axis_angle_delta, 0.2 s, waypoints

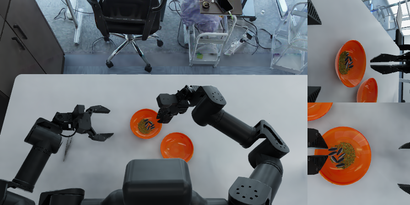R 411 -40 82, -12 46 -88, 97 24 -1, 12. L 401 175 63, 17 -85 -50, -98 -19 0, 108. Camera 11 3 1150, 41 -1 -91, -2 -100 0

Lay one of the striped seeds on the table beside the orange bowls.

right position: -0.4 2.5 0.1; rotation: 0.05 0.02 1.00 11.0; gripper: 1.1
left position: 0.1 0.0 0.0; rotation: -0.20 -0.66 -0.73 0.1
